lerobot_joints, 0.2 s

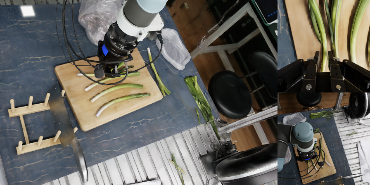R joints -18 -87 111 -111 -90 -106, 481 -51 49, -1 0 -100, 100 0 -1, 21. Camera 788 -391 762, -23 51 -83, 39 83 40
{"j1.pos": -18.0, "j2.pos": -87.3, "j3.pos": 111.0, "j4.pos": -111.3, "j5.pos": -90.4, "j6.pos": -106.4, "grip.pos": 24}

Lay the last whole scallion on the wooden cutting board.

{"j1.pos": -12.9, "j2.pos": -90.3, "j3.pos": 105.7, "j4.pos": -103.0, "j5.pos": -90.0, "j6.pos": -84.7, "grip.pos": 24}
